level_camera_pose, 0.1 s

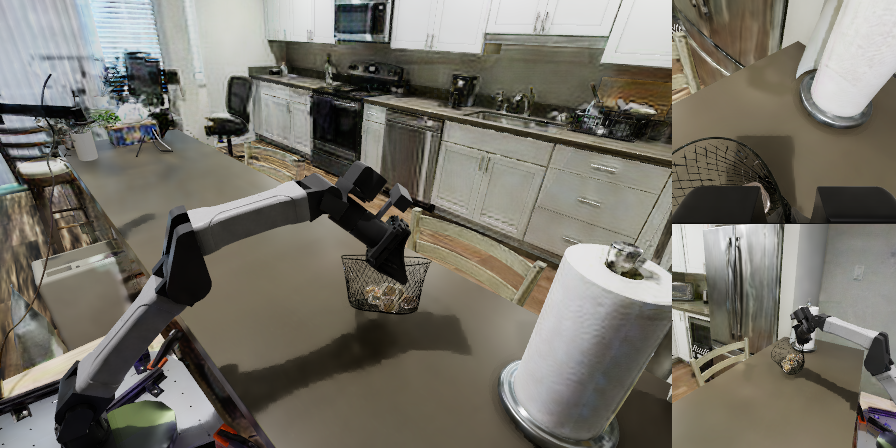R 143 426 559, 82 55 -16, -9 -16 -98, 6. Camera 578, 2 48 88, 100 -3 0
R536606390582555484491484402006

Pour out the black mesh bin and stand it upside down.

R531600397586549485495478403000
